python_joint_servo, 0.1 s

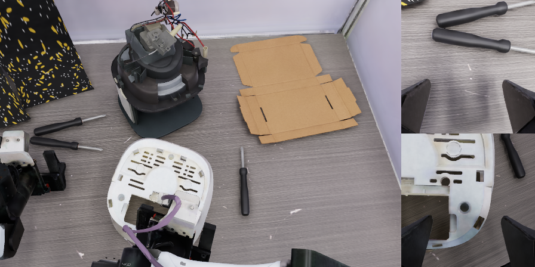R joints 78 112 83 -76 59 104, 189 -15 126, 82 -30 -50, -32 -95 5, 82. L joints 3 92 18 49 5 -4, 358 304 39, 90 -5 -43, 0 -99 11, 90. Camera -2 2 866, 47 -7 -88, -3 -100 7
right.servo_j([1.365, 1.948, 1.446, -1.332, 1.035, 1.817])
right.gripper.move(0.082)
left.servo_j([0.054, 1.606, 0.311, 0.850, 0.090, -0.066])
left.gripper.move(0.090)

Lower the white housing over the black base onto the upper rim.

right.servo_j([1.331, 2.001, 1.378, -1.260, 1.130, 1.854])
